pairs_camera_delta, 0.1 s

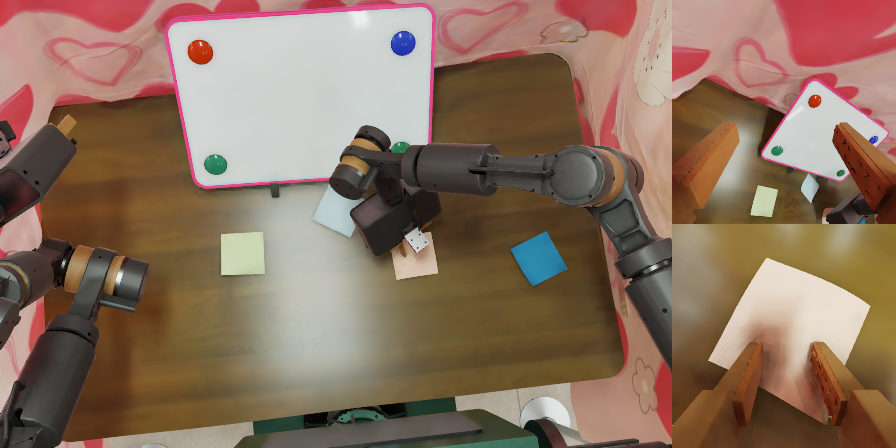R 130 37 1126, 28 55 78, -82 57 -10, 26. L -351 -109 791, 11 -63 77, 82 -38 -43, 53. Camera 1132, 0 -17 -98

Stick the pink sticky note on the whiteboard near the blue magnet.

R: position x=+1 y=+2 z=+0 rotation rx=+0.0 ry=+0.1 rz=+0.0 grip=-1 | L: grip=-1
